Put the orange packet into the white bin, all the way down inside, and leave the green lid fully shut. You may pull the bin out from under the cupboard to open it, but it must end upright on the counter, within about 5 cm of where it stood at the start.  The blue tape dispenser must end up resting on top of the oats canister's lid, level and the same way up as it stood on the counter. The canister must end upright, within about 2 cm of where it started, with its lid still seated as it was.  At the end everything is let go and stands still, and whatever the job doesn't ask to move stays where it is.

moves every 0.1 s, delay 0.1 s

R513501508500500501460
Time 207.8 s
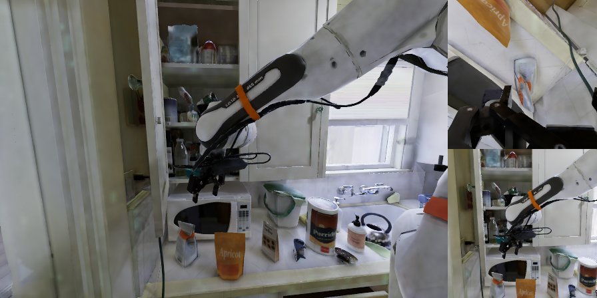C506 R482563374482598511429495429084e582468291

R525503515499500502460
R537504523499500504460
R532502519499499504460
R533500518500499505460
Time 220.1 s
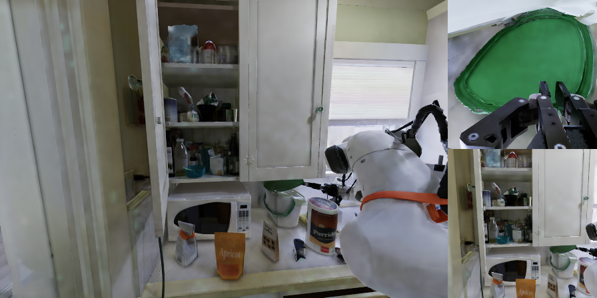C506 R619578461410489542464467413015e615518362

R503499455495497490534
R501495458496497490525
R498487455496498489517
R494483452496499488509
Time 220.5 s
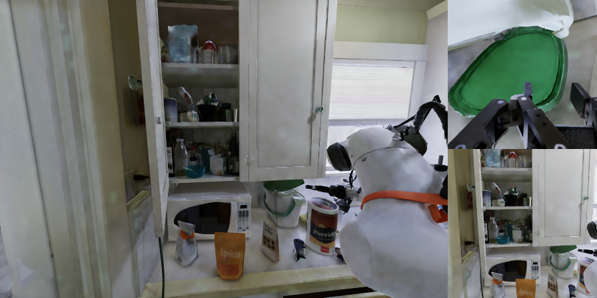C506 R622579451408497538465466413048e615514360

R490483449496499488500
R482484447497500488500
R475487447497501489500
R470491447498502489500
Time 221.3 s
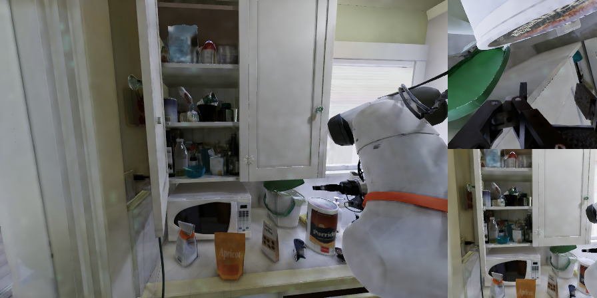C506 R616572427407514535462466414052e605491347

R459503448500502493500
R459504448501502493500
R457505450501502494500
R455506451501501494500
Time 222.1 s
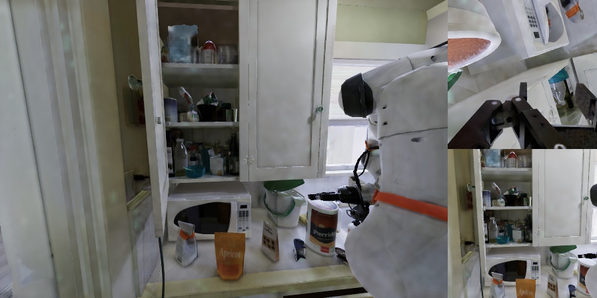C506 R596575406409521536458468415052e597476326

R447514463502497495500
R446516466502497494500
R445516468502496494500
R444516471503495494500
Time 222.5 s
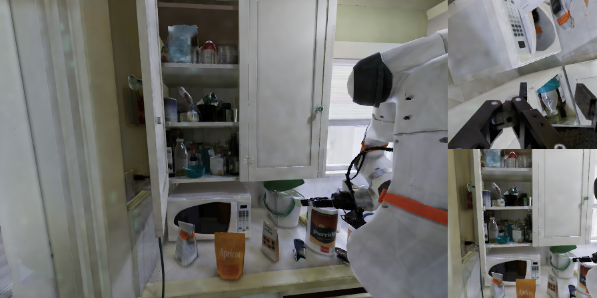C506 R584578399409523535459470414052e594472317

R445516473503495495500
R446516476503496495500
R446516478503496495500
R446517478503496495500
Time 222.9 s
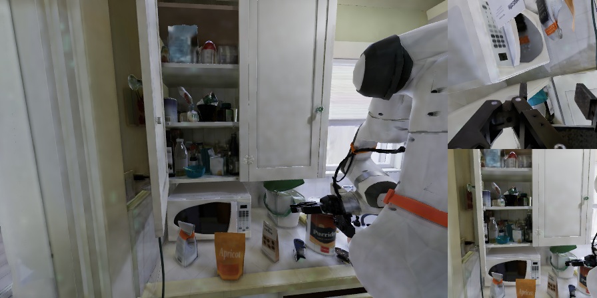C506 R569582393408526530463472411052e592470311

R447517478503496494500
R447517478503496494500
R448517477503496494500
R449517477503496494500
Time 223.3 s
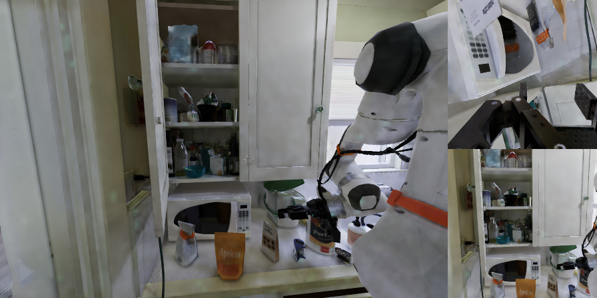C506 R555586390408528526467474409052e590470309

R450519476503496494500
R451520477503497494500
R455520477503497494500
R467517479502497494500
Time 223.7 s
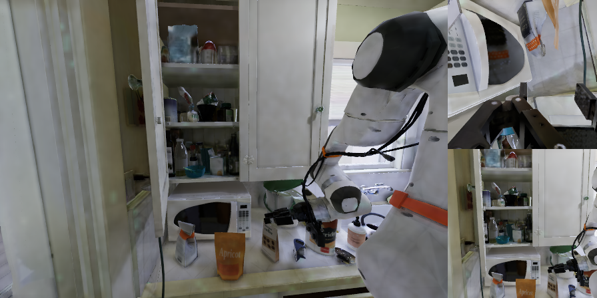C506 R540590388407531523470476408052e587469308

R474518481502498494500
R479518484502499495500
R481519485502499495500
R484520484501499495500
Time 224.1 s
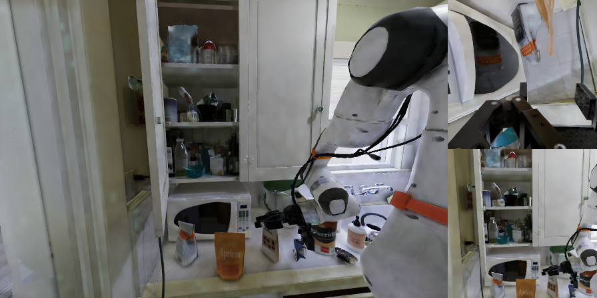C506 R531592386408532521471477407052e585469309

R487520485501498495500
R489520485501498495500
R491519486501499496500
R492518487501499495500
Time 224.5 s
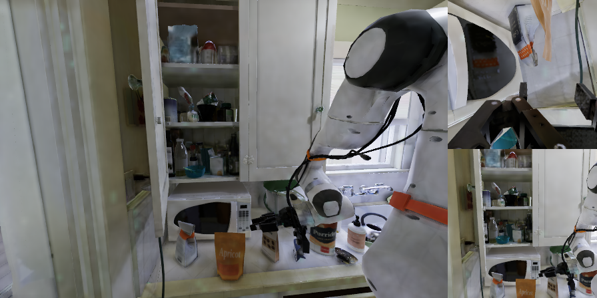C506 R527594385408533521471478407052e583470311

R492518487501499495500
R492518488501498495500
R494516488501498495500
R497515489501499495500
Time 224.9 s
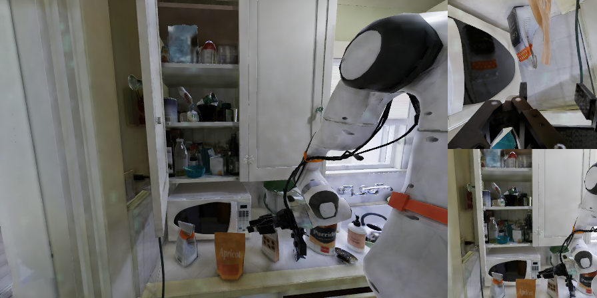C506 R524596384408533520471478407052e582470312

R500513490501499496500
R501512490501499496500
R501512490501499496500
R501512490501499496500
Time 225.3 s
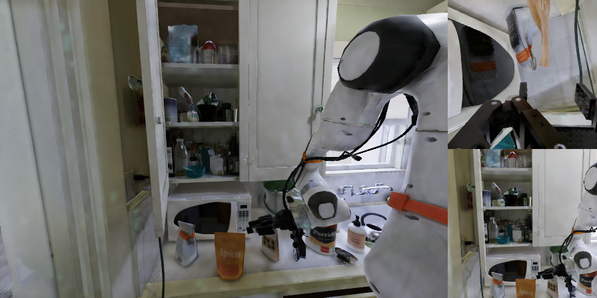C506 R524596384408534520471478407052e582470313

R500510491501499496500
R500507492
R501503495
R502500497
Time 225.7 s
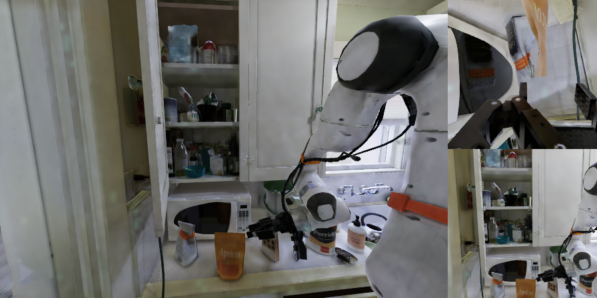C506 R523599382409537519472479406052e581470313

R502498499
R501497500
R500497500
R499497500
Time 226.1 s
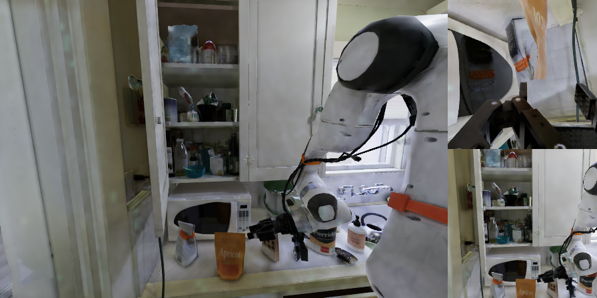C506 R524600382409537520471480406052e581470313

R499497500
R499497500
R500498500
hold
hold
